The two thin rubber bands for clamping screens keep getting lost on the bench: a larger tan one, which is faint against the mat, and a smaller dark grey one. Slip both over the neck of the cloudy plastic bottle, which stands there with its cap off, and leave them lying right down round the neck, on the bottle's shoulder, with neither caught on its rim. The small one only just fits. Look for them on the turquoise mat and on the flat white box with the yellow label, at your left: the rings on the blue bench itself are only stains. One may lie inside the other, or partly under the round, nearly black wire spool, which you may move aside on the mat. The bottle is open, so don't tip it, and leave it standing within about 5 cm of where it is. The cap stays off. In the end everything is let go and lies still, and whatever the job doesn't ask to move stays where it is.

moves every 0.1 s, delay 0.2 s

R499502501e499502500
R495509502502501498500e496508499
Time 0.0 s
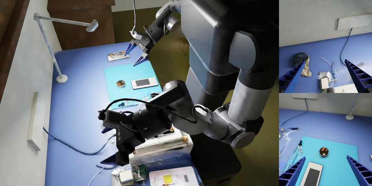C549 R484673463428555458451503587104e581593517 L469645322419558490490503599104e576641339

R491517502503503496500e491517498
R487523501504503494500e486524496
R485529500505503492500e481529495
R483531497505503490500e475533493
R484531493506502489500e471534490
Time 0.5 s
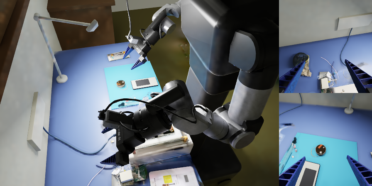C549 R480682464431563464454502589104e576600516 L469645322419558490490503599104e576641339

R485528488506501489500e467533488
R487525483505500488500e465531486
R489521481505498488500e463528485
R490516480506497489500e463523484
R493512481506497490500e465519484
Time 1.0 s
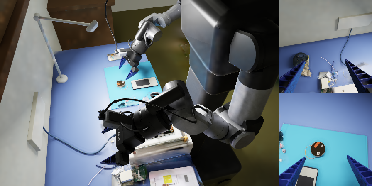C549 R474697460446580473457501590104e562615510 L469645322419558490490503599104e576641339

R495507482504497492500e471514486
R497504487503497494500e478509489
R498502492502498496500e486505493
R499500496e494503497
hold
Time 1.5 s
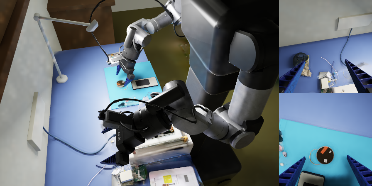C549 R471702452461589478452500588104e548623504 L469645322419558490490503599104e576641339

hold
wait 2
R499506500e499502498
R499517500e500504495
R501520501e500504495
R502512501e500502497
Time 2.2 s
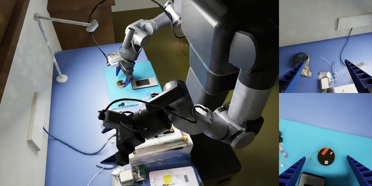C549 R471704452461590478452501588104e546624503 L469645322419558490490503599104e576641339

R500503500
hold
hold
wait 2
R500500500500500500460
R500500500500500500460
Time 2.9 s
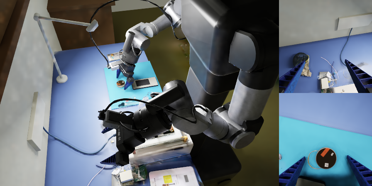C549 R471707452461590478452501588104e546625502 L469645322419558490490503599104e576641339

R500500500500500500460
R500500500500500500472
R500500500500500500485
R500500500500500500494
R500500500500500500494
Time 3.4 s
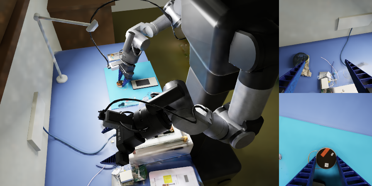C549 R471707452461590478452501588050e546625502 L469645322419558490490503599104e576641339

R500500500500500500494
R497494503500500500504
R494488506
R491491508
R491497508
R492500509
R492500508
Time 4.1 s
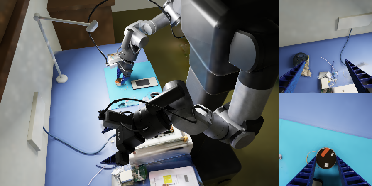C549 R469705453462590478452501588049e545624503 L469645322419558490490503599104e576641339

R493500507
R494500507
R494500507
R495500506
R495499505
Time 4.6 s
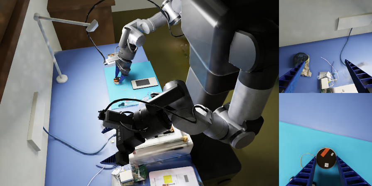C549 R467705456462590478452501588049e543623504 L469645322419558490490503599104e576641339

R496500504
R495501504
R496502504
R496502504
R496502504
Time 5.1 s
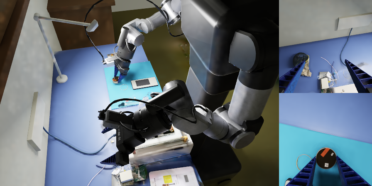C549 R465706458461590478452501588049e542622504 L469645322419558490490503599104e576641339

R496502504
R496502505
R496502505
R496502504
R497501503
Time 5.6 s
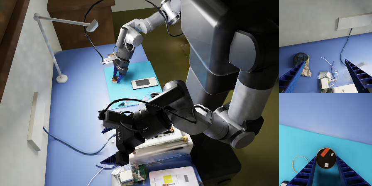C549 R463707460462590478452501588049e541622504 L469645322419558490490503599104e576641339

R498501502
hold
hold
hold
R500500501500500500514
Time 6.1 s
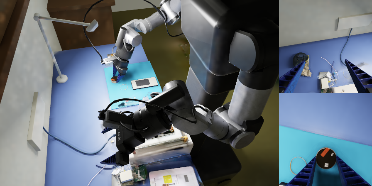C549 R462708460461590478452501588049e541622504 L469645322419558490490503599104e576641339

R500500501500500500513
R500489501500500500508
R500479501
R500484500
R501495499
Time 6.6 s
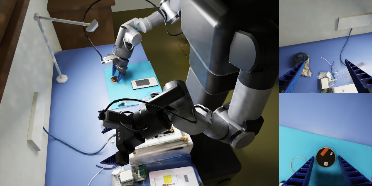C549 R462705461461590478452501588061e541621505 L469645322419558490490503599104e576641339

R502500500
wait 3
R510503492501500499500e504502498
R529507473e511507495
R544506455e518510492
R539502460498498500500e516509493
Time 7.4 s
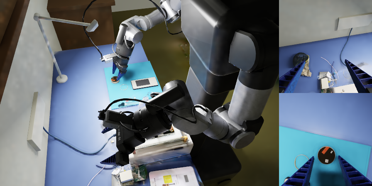C549 R465703459461590480453499588061e541621506 L469645322419558490490503599104e576641339

R518499479e508504497
R505500495
hold
hold
hold
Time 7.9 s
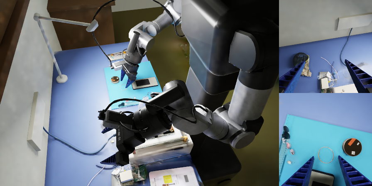C549 R476704447461590478452501588061e546623504 L469645322419558490490503599104e576641339

R500502499500500500495
R500504499500500500495
R500506499
R499505499
R499505500
R499504499
R499505499
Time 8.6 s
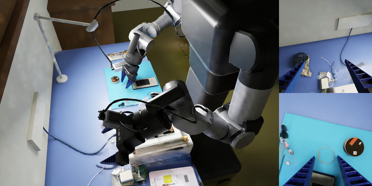C549 R476706447462590478452501588057e547624503 L469645322419558490490503599104e576641339

R499505499
R499505499
R499504499
R499504499
R499503499
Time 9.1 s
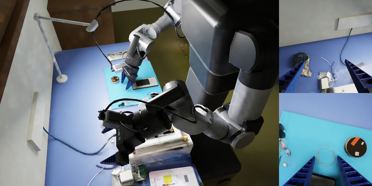C549 R476708447462590478452501588057e547624503 L469645322419558490490503599104e576641339

R499501499
hold
hold
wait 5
R499500499500500500481
R499500499500500500481
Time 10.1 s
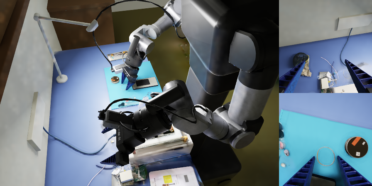C549 R476709447462590478452501588057e547625502 L469645322419558490490503599104e576641339

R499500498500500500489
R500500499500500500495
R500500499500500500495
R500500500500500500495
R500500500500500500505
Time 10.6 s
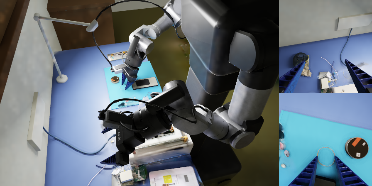C549 R476709447461590478452501588043e546625502 L469645322419558490490503599104e576641339

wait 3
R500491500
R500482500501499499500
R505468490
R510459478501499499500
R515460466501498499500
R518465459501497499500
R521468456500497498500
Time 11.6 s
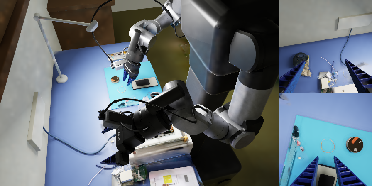C549 R480696442464591480451500587039e544625502 L469645322419558490490503599104e576641339

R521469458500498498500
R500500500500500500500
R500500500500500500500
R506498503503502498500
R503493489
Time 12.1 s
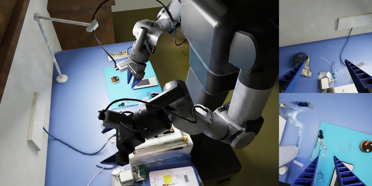C549 R487686428467592480449500586039e539630494 L469645322419558490490503599104e576641339

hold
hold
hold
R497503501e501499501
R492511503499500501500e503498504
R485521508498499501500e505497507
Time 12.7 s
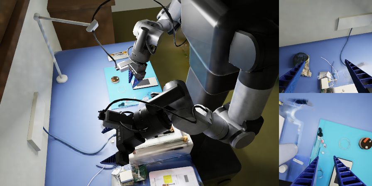C549 R488686427468593481449500586039e539630493 L469645322419558490490503599104e576641339

R481530517499500501500e508495510
R478534523499501502500e508495510
R479534528499501502500e508494511
R480531531500501502500e507495510
R484524528500501502500e506496507
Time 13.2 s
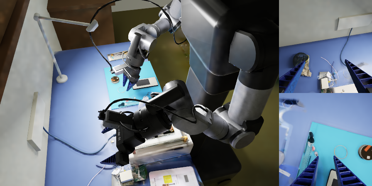C549 R479698433465591477448502585039e541628496 L469645322419558490490503599104e576641339

R491515519500501502500e504497505
R497507510e502498503
R499502504
hold
hold
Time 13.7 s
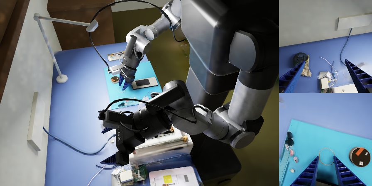C549 R473706441462589477449501586038e543627499 L469645322419558490490503599104e576641339

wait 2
R501502501500500500518
R501504501500500500518
R501505501500500500510
R500505500
R501506500
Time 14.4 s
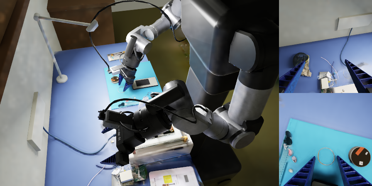C549 R473707442462589477449500586055e544627499 L469645322419558490490503599104e576641339

R501505500
R501505499
R500503499
hold
hold
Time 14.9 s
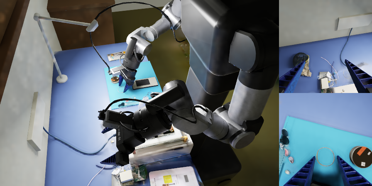C549 R473709442462590477449500586056e544627499 L469645322419558490490503599104e576641339

hold
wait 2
R500500499501500500482
R500500499501500500482
R500500499500500500490
R500500500500501500495
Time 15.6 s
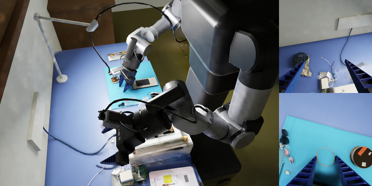C549 R473709442462590477449500586046e544627498 L469645322419558490490503599104e576641339

R500500500500501500495
R500500500501500500495
R500500500500500500505
hold
hold
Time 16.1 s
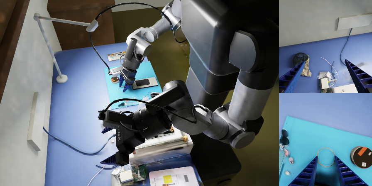C549 R473709442462590478449500586044e544627498 L469645322419558490490503599104e576641339

hold
hold
R500491501
R500482501501500499500
R504467491501499499500
R508456481501498499500
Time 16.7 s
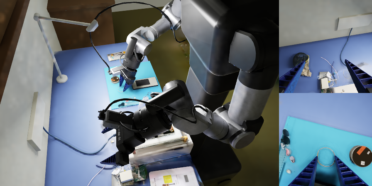C549 R474707443462590478450500586044e543627498 L469645322419558490490503599104e576641339

R515458469500498499500
R519465463500498499500
R524468458500498498500
R523468459501498498500
R524468458
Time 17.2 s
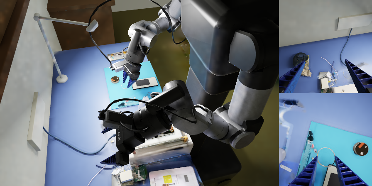C549 R483688429467592481448499586044e537629493 L469645322419558490490503599104e576641339

R524468458500498499500
R524469459500497498500e443488476
R523469459500497498500e404456484
R520469465503496500500
R519468464503496501500
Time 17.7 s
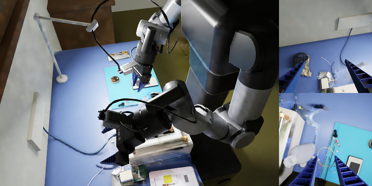C549 R496674411472594480448503586044e522630478 L469645322419558490490503599104e576641339

R517473467502496501500
R514477471501497501500
R508487484e484478475
R501495495e493490492
hold
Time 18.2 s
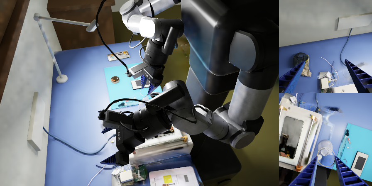C549 R506661395474595482445501584044e493609460 L469645322419558490490503599104e576641339

hold
hold
R500506501
R501512501
R502515502e495491504
R501514502e492485503
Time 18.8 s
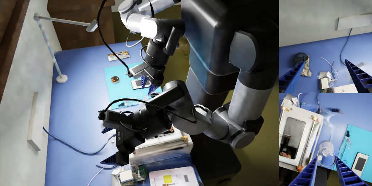C549 R506662394473595482445500583044e492607458 L469645322419558490490503599104e576641339

R499511502
R500510501
R500507501e494488499
R500507501e492484498
R498507500
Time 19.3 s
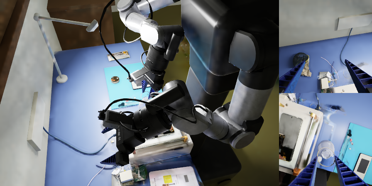C549 R507668395474595482445501583044e490604460 L469645322419558490490503599104e576641339

R499508500
R500507500
R501506500e496490497
R501506500e494488496
R498504500
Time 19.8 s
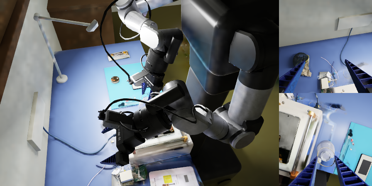C549 R507672395474595482445500583044e489601459 L469645322419558490490503599104e576641339

R499505500
R499505499
R501505500
R501505500e498496498
R501505499e498495497
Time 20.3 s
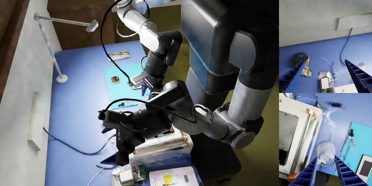C549 R506674395473595482445500583044e487599458 L469645322419558490490503599104e576641339

R499505500
R500505500
R501505499
R501503499
R501502499
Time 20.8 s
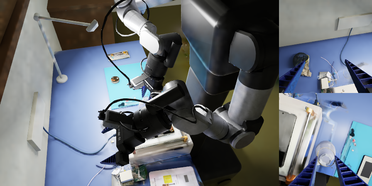C549 R506677395473595482445500583044e487598458 L469645322419558490490503599104e576641339

hold
hold
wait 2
R501499500500500499514
R501499500500500500510
R500486500500500500505
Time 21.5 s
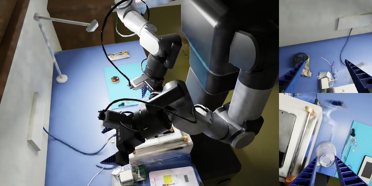C549 R506677395474595482445500583045e487598458 L469645322419558490490503599104e576641339

R500473500
R490466516
R483466534
R480466542
R481465540
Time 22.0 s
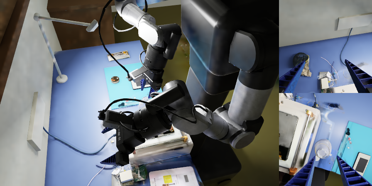C549 R505667400475595483445500583054e486592463 L469645322419558490490503599104e576641339

R489479523
R496492505
hold
hold
hold
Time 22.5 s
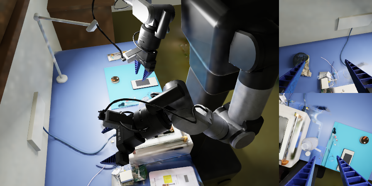C549 R499657413474595483445500583054e487582480 L469645322419558490490503599104e576641339

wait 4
R500502499e501503502
R500509496498498499500e504509506
R501518494495497498500e508517514
R500527496494497497500e514524521
R501535499494495497500e519529525
R501540503494495499500e525531528
R502545510495494500500e530531530
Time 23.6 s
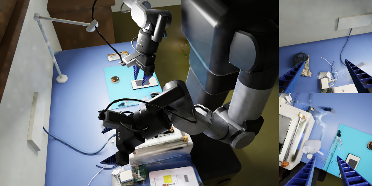C549 R498665410477594473439508579054e491589486 L469645322419558490490503599104e576641339

R507549517497491501500e536529532
R511549525499490503500e540525531
R517548530500489504500e542520530
R523545534501488505500e543514528
R529541535502487504500e541509525
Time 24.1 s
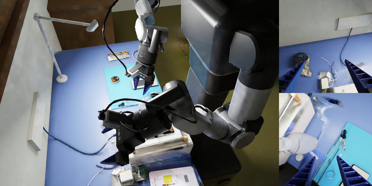C549 R500687416478590462425510566054e507602501 L469645322419558490490503599104e576641339

R534535534503487503500e537505520
R531527529504489503500e530502515
R527520522503491501500e523501511
R518512514502495500500e514500507
R507505508e506500503
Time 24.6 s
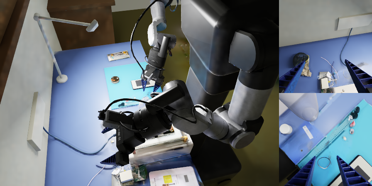C549 R513703430480589460412501547054e524606512 L469645322419558490490503599104e576641339

R503502502
R502501502
R501501501
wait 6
R500502500
R500504500
R500505500
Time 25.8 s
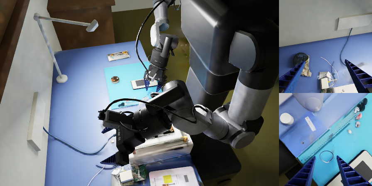C549 R515706433481590461410500544054e528606513 L469645322419558490490503599104e576641339

R500505500
R500505500
R500505499
R500505499
R500504500
